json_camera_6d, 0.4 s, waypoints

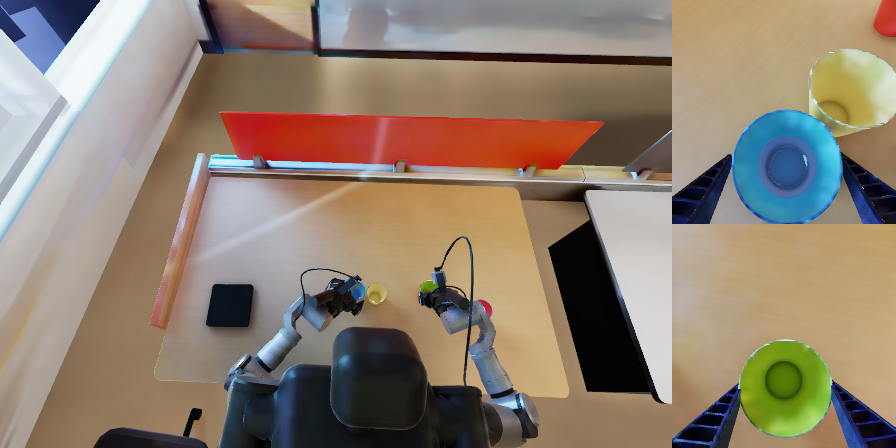R 364 258 1255, -9 -13 99, 98 -16 7, 76. L 75 267 1292, 57 -9 82, 61 70 -35, 93. Camera 1337, 0 -45 -89
{"right": {"position": [0.364, 0.258, 1.255], "rotation": [-0.147, -0.978, -0.147, 0.985, -0.159, 0.070], "gripper": 0.076}, "left": {"position": [0.075, 0.267, 1.292], "rotation": [0.545, -0.704, -0.456, 0.615, 0.705, -0.354], "gripper": 0.093}}

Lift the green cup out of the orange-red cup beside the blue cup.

{"right": {"position": [0.363, 0.257, 1.257], "rotation": [-0.147, -0.978, -0.146, 0.985, -0.158, 0.070], "gripper": 0.035}, "left": {"position": [0.075, 0.268, 1.292], "rotation": [0.544, -0.705, -0.455, 0.615, 0.704, -0.355], "gripper": 0.094}}
